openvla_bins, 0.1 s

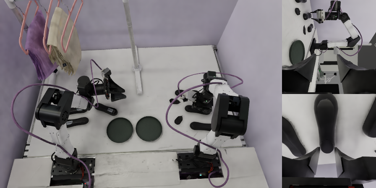R 351 78 1024, -4 49 87, 17 -86 49, 38. L -90 -6 931, 99 -12 4, -2 -50 -86, 55. Camera 967, -1 -50 -86

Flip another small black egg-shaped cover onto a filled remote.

121 126 122 128 143 153 164 128 128 128 128 128 128 164
